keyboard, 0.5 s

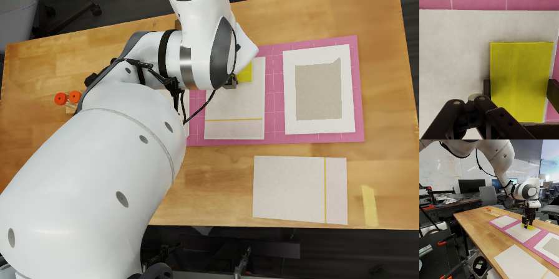R -122 689 292, 0 100 1, 3 -1 100, 59. Camera 706, -26 95 16, 97 26 0

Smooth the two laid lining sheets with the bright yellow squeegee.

> a1 r1 s31 x41
